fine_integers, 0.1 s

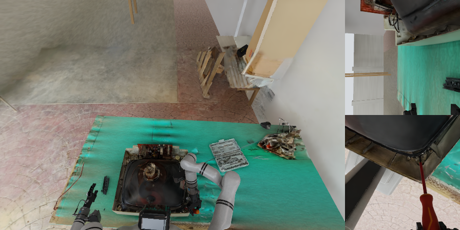R 179 -191 225, -51 -17 -84, 51 -85 -14, 30. L 290 443 131, 94 3 -33, -33 -1 -94, 61. Camera -59 -62 1310, 65 3 -76, 6 -100 2
17892,-19138,22542,28739,8653,-8801,2976,29030,44262,13077,-14658,14272,-10135,6134

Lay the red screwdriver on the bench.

17173,-21014,27063,29217,8964,-7945,0,29035,44263,13083,-14653,14274,-10132,6184
